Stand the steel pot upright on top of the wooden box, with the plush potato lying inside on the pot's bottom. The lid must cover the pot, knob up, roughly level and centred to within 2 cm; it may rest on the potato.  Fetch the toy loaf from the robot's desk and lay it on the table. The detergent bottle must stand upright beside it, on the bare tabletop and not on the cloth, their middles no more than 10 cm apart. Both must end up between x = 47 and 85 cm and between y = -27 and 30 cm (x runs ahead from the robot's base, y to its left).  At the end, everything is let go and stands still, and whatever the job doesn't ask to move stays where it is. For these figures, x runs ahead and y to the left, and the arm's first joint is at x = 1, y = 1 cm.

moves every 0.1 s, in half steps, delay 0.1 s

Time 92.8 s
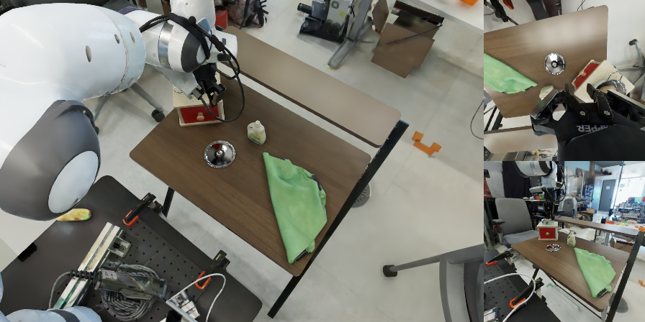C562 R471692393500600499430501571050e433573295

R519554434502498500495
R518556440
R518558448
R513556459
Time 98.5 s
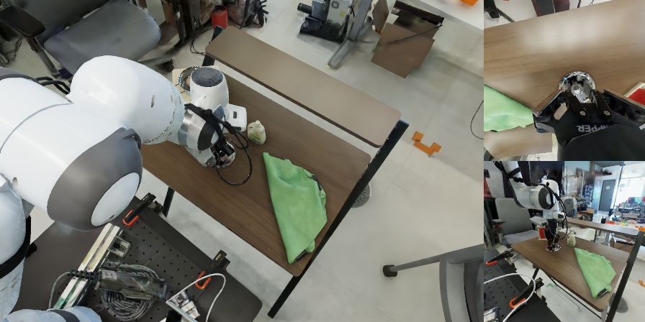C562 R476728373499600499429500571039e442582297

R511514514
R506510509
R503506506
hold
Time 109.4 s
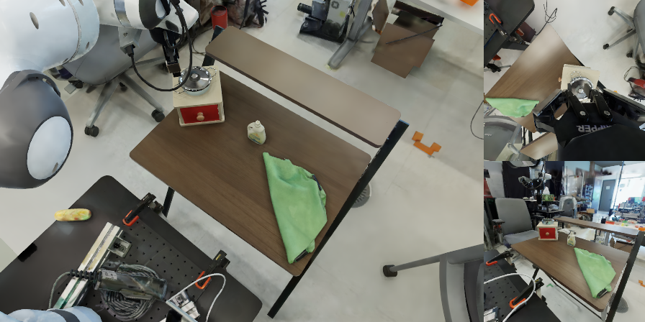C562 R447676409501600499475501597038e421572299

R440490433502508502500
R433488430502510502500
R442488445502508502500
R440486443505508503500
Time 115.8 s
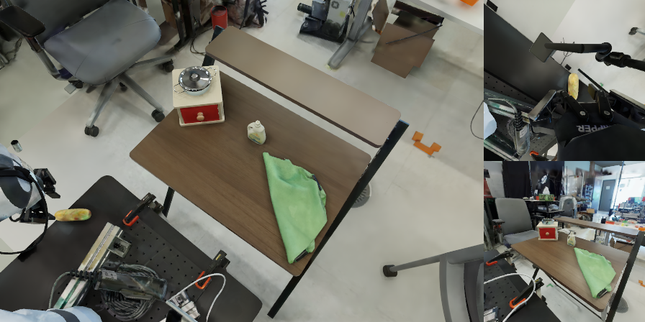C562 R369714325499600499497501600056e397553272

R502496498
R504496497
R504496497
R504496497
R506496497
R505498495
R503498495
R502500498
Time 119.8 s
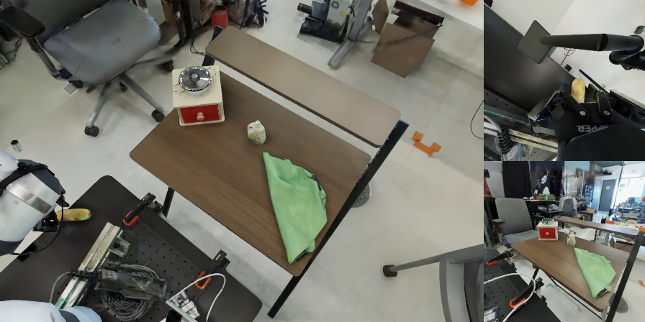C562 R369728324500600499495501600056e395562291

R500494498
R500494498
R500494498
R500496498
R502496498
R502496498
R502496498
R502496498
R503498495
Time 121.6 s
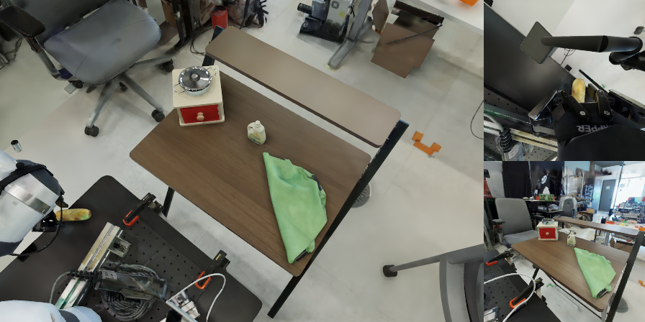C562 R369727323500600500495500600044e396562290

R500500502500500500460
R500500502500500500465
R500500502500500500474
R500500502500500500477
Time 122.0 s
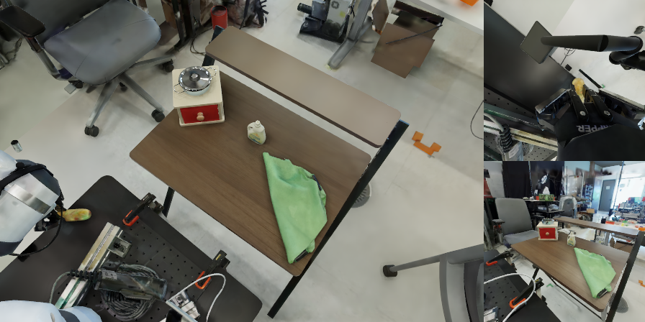C562 R369727323500600500495500600023e396562290

R500502502500500500477
R500502502500500500477
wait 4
R500474502
R500446502
R524410510
R553382515
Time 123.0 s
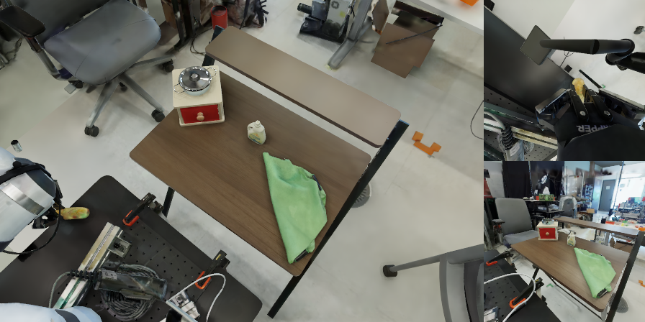C562 R367723325498600498496502600023e397559284

R585394522
R605414523505496495490e477454366
R610434526505496493490
R580460517503496493490
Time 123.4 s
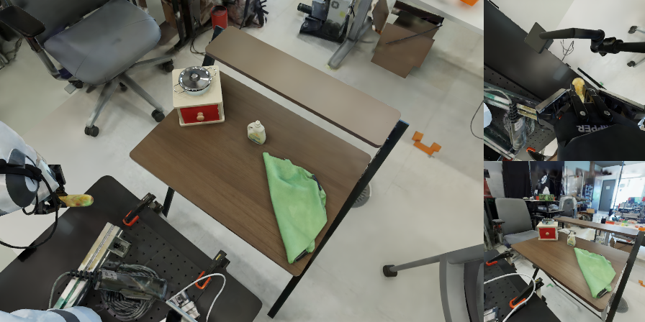C562 R380710330498600499497501600023e398552269

R570474521
R571484527
R581486535
R564488534
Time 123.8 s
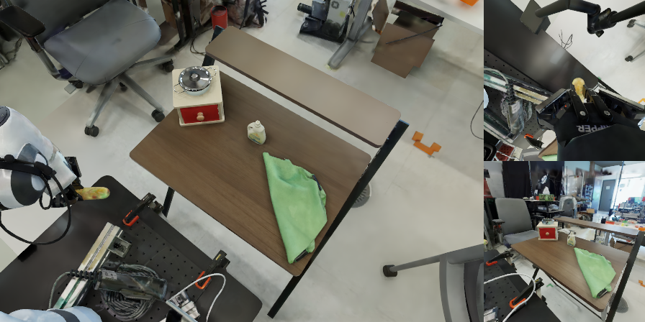C562 R389707332500600500496500600023e398551264

R567490539
R568492545
R579494550
R564500542
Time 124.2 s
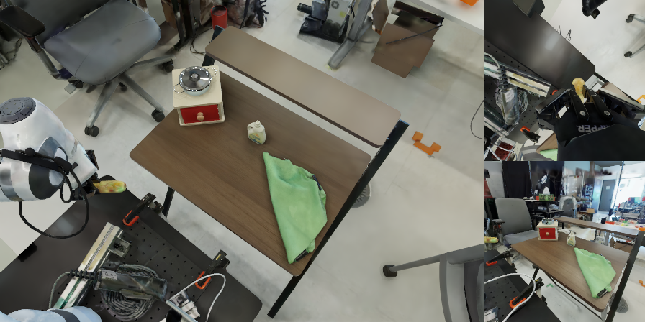C562 R402705337501600500496500600023e401551264

R566506544
R568510545
R578512552
R565512546
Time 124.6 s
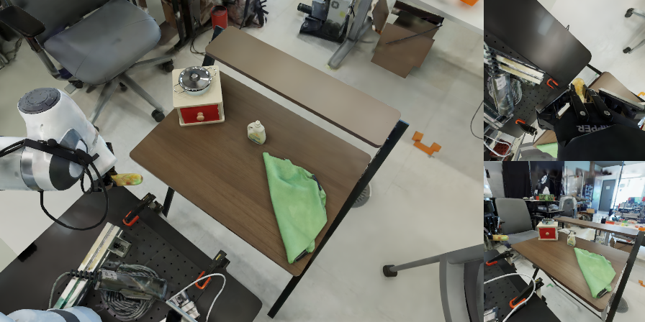C562 R413704342501600501496499600023e404552266

R569516547
R571518549498496502490
R580520551
R566518544
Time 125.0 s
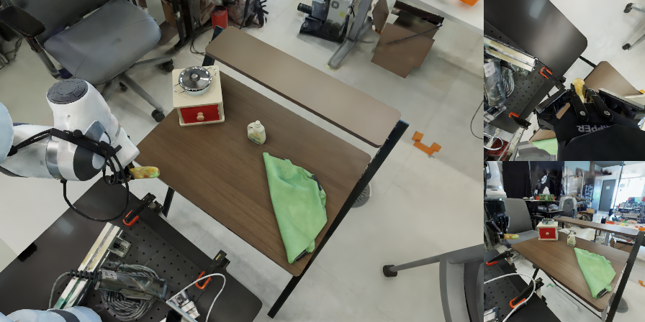C562 R423704347501600501496499600023e409553270

R570522545
R573522549
R582524553
R568524545
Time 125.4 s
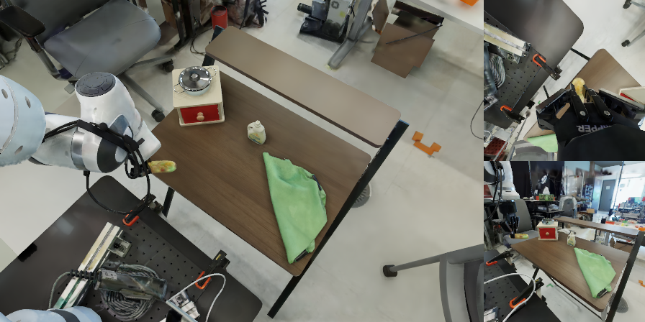C562 R434705352500600501496499600023e415555274

R572526545
R575528546
R584530551
R570528545
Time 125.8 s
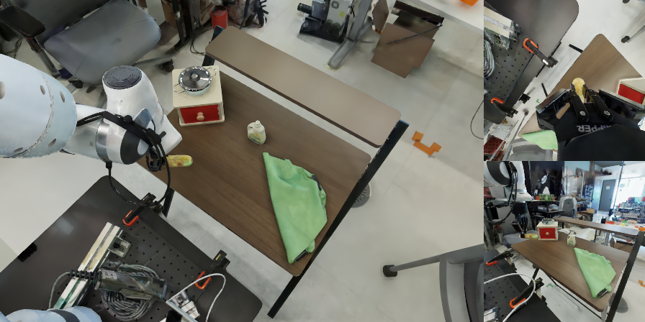C562 R445706357500600501496499600023e420558279

R572532545
R577534546
R586536551496494501490
R570532543
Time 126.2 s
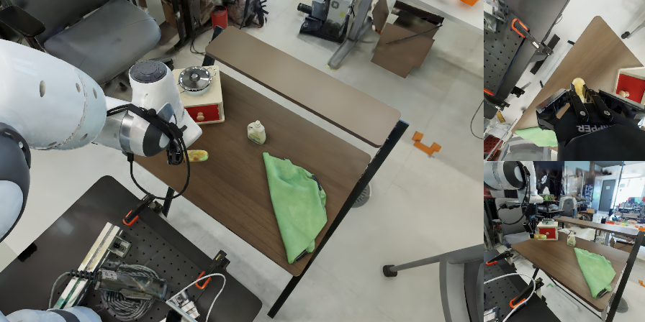C562 R454708361500600501496499600023e425562282

R574538544
R577540546
R586544551
R570540543
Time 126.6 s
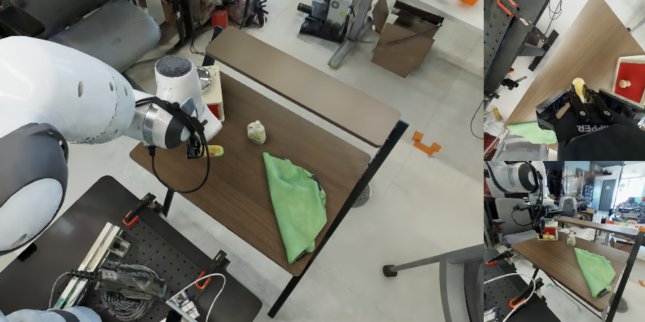C562 R466711367500600501495499600023e431567287

R572546543
R574552542
R574554544
R567552539
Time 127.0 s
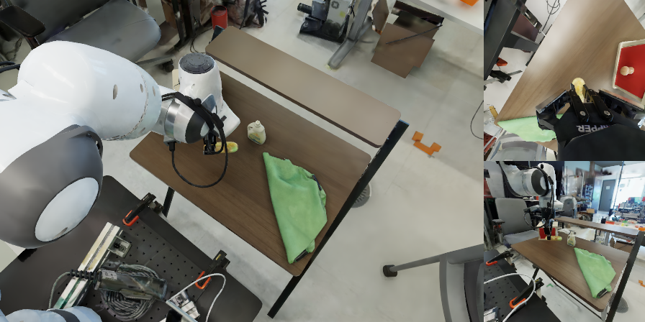C562 R476714372500600501495499600023e437573291

R554556533
R541558528
R532556521
R525552518
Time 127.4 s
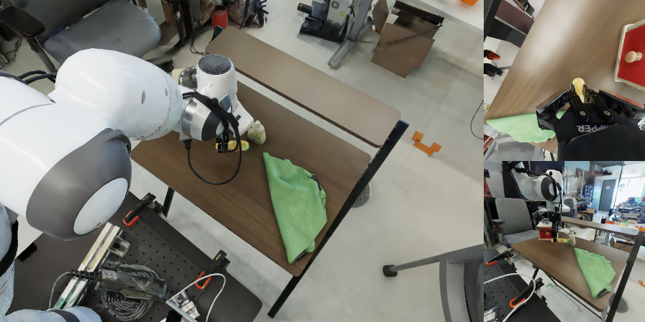C562 R482720375499600501495499600023e441578294

R521542515
R514538512
R512538508
R509538507
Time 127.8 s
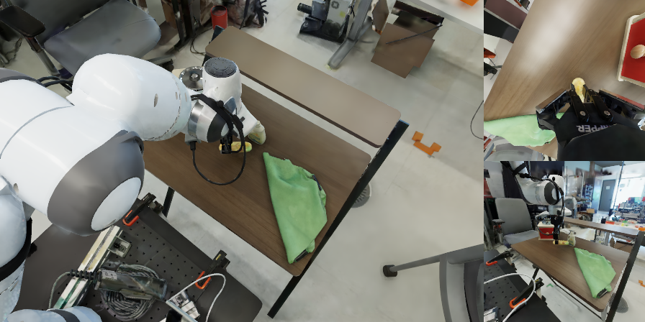C562 R483723376499600500495500600023e443582296

R507540505
R507540507
R507534507
R508528509
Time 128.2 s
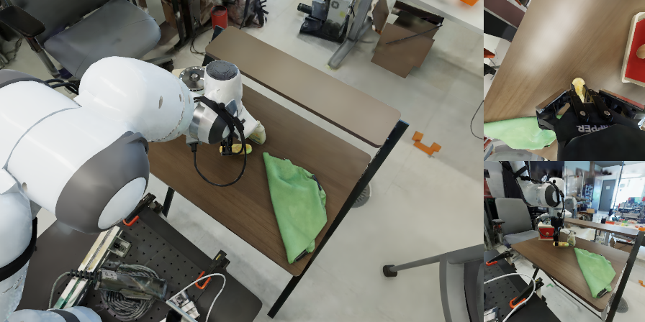C562 R483726376498600499494501600023e444583297

R508524509
R508522509
R508522509
R505520507
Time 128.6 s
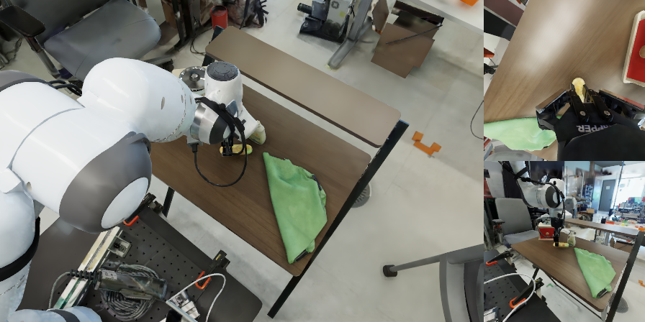C562 R484727376499600499493501600023e444585298

R503516508
R503508506
hold
hold
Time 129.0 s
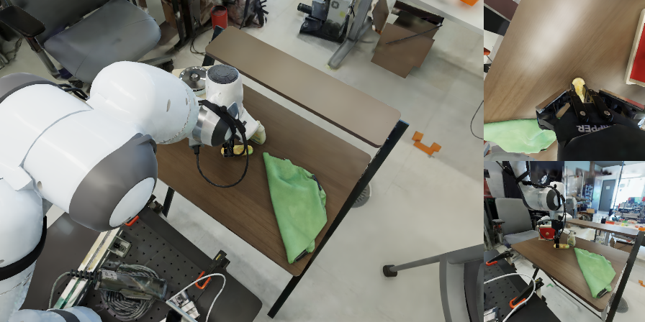C562 R485729377499600500492500600023e445586299

R498496500
R498496498
R497498496
R497498496
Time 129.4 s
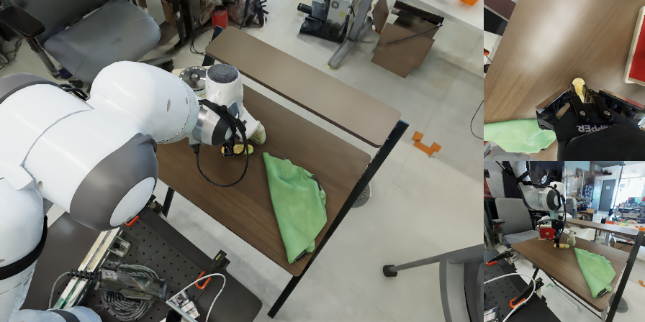C562 R485729378500600500493500600023e445586299

R499498496
R499496496
R499496496
R497496496
R497496496
R497496496
R497496496
R497496496
R497496496
R497498496
R497498496
R497498496
R497500496
hold
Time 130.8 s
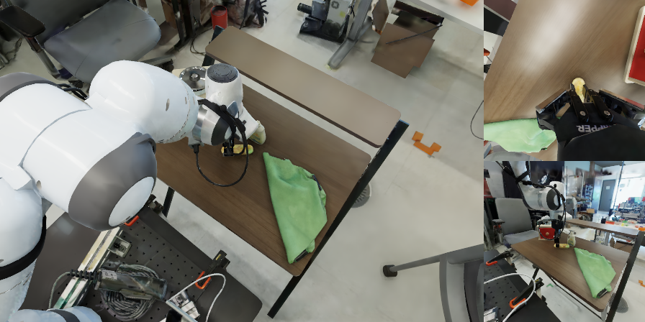C562 R485729377500600500494500600023e445586299

hold
hold
hold
hold
R500500500500500500525
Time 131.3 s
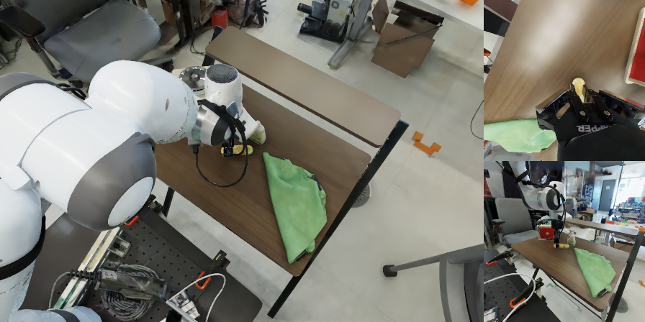C562 R484729377500600499494501600023e445586299

R500500500500500500525
R500500500500500500525
R500500500500500500517
R500500500500500500509
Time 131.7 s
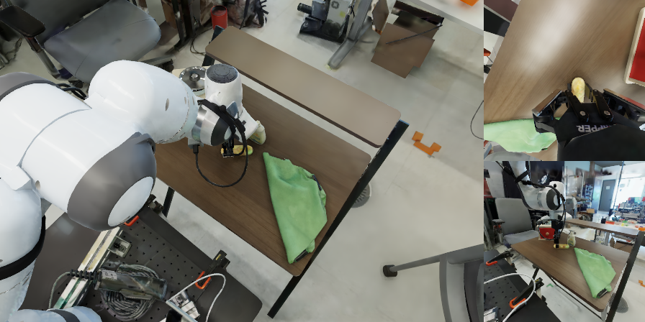C562 R484729377500600499494501600047e445586299

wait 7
R500478500
R500456500
R500428500
R497406496
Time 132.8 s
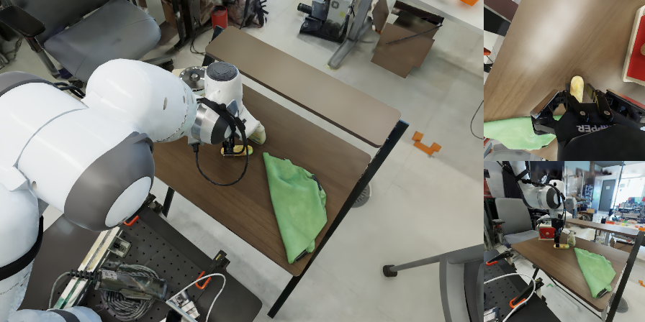C562 R485725377501600500493500600048e443583297

R493390495
R489380496
R487392494
R487406492501500506500
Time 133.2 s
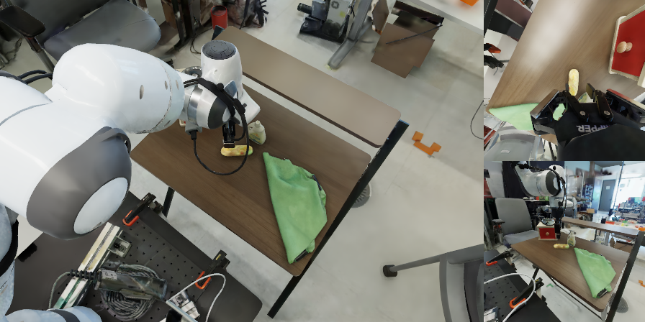C562 R486711378503600499494501600048e440577293

R487444492501498506500
R488474492501498508500
R489496494501498508500
R489504498501498508500
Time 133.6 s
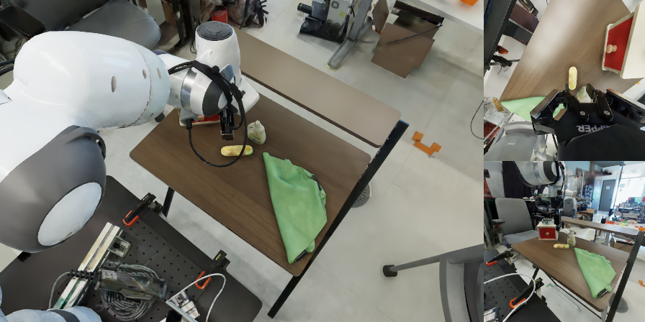C562 R486701377503600499495501600048e437571289

R492504499501496508500
R492502503503496508500
R495500505503498506500
hold
